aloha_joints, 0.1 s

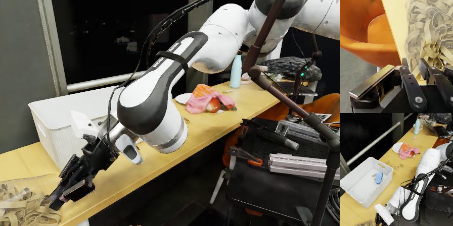R joints 12 75 45 -80 24 191 107, 630 577 69, 38 70 -61, 86 -51 -6, 25. Camera 231 794 430, 44 -82 -38, -88 -47 0
[0.214, 1.311, 0.779, -1.399, 0.426, 3.337, 1.870, 0.28]

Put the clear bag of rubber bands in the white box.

[0.273, 1.347, 0.742, -1.298, 0.442, 3.311, 1.892, 0.29]
